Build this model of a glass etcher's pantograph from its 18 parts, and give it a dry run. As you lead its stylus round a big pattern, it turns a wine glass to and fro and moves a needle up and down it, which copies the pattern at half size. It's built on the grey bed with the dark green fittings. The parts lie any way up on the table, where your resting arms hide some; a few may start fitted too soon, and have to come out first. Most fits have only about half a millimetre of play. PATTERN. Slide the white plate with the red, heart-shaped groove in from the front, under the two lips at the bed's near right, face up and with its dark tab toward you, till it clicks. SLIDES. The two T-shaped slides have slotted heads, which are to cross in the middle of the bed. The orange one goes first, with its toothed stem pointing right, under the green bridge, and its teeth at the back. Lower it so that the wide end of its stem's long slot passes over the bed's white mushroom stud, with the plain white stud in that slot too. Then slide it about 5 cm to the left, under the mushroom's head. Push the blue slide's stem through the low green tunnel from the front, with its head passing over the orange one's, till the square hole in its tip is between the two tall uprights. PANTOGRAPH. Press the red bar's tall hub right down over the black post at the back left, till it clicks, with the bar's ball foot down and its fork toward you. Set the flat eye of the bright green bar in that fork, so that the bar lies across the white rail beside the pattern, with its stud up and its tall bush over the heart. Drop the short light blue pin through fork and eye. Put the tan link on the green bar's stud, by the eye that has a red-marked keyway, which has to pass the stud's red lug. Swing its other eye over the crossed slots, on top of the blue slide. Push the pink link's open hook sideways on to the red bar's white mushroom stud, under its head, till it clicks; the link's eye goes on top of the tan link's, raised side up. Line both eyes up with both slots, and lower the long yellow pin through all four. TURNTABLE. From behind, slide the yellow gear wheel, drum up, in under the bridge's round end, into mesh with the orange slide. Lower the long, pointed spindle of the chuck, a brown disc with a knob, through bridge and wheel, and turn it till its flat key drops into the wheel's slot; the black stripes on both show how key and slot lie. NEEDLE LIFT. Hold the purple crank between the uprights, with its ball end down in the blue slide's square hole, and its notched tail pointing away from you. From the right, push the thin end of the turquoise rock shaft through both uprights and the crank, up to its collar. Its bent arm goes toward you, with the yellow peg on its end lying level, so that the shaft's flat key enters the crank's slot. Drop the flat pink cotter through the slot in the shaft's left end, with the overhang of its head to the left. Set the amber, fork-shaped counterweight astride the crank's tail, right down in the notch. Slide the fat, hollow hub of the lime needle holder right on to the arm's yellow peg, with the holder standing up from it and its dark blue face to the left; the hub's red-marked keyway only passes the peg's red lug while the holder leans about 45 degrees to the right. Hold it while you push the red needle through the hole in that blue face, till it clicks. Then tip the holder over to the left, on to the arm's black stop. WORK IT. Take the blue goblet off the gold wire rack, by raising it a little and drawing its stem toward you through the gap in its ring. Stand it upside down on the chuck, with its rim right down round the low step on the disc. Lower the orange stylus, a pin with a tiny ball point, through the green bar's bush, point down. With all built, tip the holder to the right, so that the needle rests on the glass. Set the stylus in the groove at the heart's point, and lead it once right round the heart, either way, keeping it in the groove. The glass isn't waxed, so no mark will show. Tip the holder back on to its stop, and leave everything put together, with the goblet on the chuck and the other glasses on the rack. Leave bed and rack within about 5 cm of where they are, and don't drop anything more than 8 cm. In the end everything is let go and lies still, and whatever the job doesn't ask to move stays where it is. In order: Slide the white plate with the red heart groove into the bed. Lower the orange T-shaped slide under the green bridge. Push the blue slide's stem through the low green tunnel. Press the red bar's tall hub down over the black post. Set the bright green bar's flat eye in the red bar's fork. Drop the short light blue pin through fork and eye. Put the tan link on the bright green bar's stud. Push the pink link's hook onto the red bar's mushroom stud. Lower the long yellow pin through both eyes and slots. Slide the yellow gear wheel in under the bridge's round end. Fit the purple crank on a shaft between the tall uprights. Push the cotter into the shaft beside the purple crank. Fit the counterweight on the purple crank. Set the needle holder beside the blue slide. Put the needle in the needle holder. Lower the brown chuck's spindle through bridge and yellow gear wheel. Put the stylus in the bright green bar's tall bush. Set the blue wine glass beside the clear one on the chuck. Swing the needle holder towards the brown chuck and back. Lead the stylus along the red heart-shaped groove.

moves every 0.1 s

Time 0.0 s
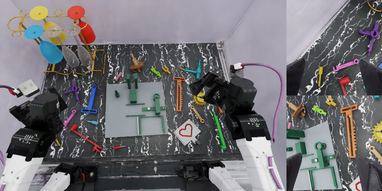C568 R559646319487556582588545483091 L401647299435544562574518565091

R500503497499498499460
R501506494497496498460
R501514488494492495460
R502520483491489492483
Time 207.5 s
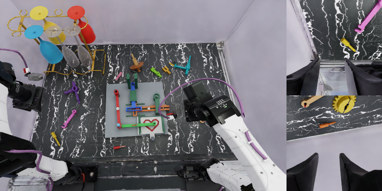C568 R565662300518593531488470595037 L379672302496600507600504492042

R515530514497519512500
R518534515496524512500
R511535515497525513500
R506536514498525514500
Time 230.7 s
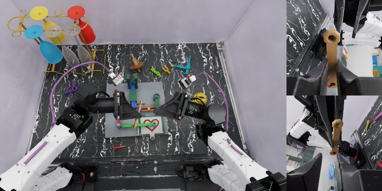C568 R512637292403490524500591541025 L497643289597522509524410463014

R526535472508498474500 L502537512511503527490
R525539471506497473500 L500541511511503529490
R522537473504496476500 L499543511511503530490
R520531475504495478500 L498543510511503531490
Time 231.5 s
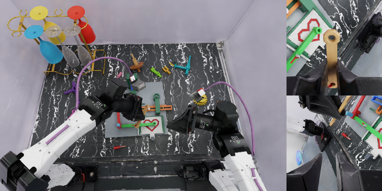C568 R525652282407525527535580548025 L501667292574567508560440447014

R505501486505494495500 L494538514512503530490
R502497490504495497500 L495536515512504530490
R500493494504496499500 L494535515512504530490
R499491496504496500500 L494534515512503530490
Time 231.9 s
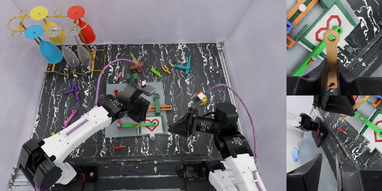C568 R526654279408528526538579549025 L502679293554584511571463440014

R499490497504496501500 L492530514511503528490
R498490497504496501500 L492526514511502526490
R498490497504497501500 L492520514510502522490
R498493497502497501500 L492516513509502520490
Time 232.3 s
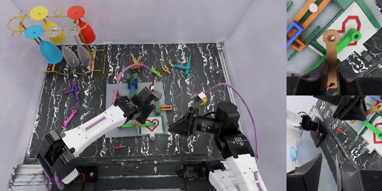C568 R526653280408528526538577552025 L502689295535592516574483435014

R498496496501497501500 L493512512507502516490
R499497497 L493509511505501514490
R499499498 L493507509503501511490
L493506507502501509490
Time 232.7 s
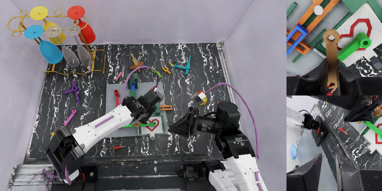C568 R526652279407527525536576554025 L502693296525595519575493434014

L494506505501501507490
L495504504501501506490
L496505504500501506490
L496506504500501506490
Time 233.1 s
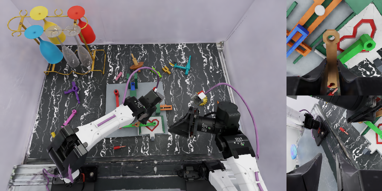C568 R526652279407527524536576554025 L501695296523596518575495434014

L496505504500501505490
L497501504500501505490
L497498505501501504490
L497497505501501504490
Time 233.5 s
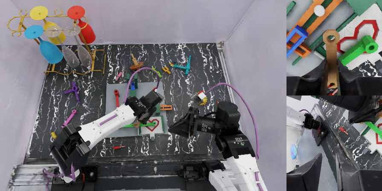C568 R526652279407527524536576554025 L501697296522596518575495434014

L497497504501501504490
L497497504501501504490
L497498504501501503490
L497499502
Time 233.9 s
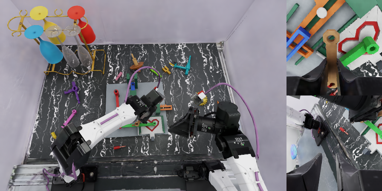C568 R526652279407527524536576554025 L501696297520596518575497434014

L497500500
hold
hold
hold
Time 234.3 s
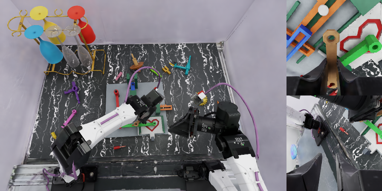C568 R526652279407527524536576554025 L500696297519597518574498433014

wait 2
L501501501
L501501501
L502502501
L502503501
L502504501499500500490
L502504501
L502504501
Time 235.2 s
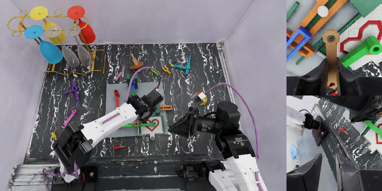C568 R526652279407527524536576554025 L501698297518597517574498433014

L501503500
L501503500499500500490
L501504500
L501505500
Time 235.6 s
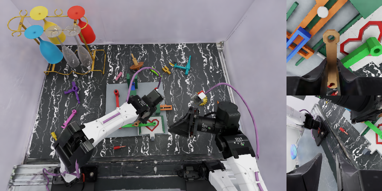C568 R526652279407527524536576554025 L501698297517597517574498433014

L501505500
L501504500499500500490
L501504500
L501504500
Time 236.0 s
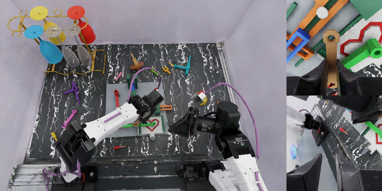C568 R526652279407527524536576554025 L501699297516597516574499433014

L501503500
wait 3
L500502500
L500502501
L500503501501499499490
L500505501
